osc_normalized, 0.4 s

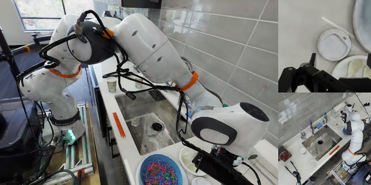R 498 -479 97, -3 -3 -100, -51 86 -1, 88. Camera 129 -602 657, 33 76 -56, 93 -36 5

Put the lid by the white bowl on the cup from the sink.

[0.004, 0.001, -0.001, 0.005, 0.003, 0.000, -0.99]
